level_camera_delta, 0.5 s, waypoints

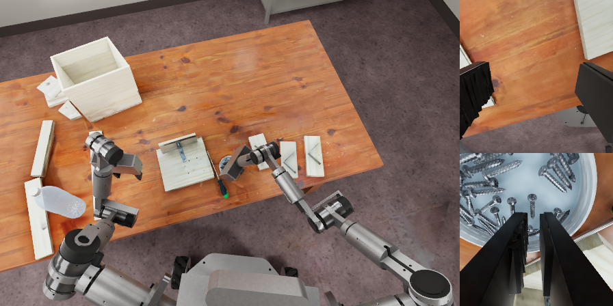R -4 1150 411, -35 91 21, -52 0 -86, 10. L -366 1015 329, 0 100 -1, 100 0 -9, 72. Camera 1172, 1 92 38, 100 -1 0

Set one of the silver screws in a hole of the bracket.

R500502499499500500498
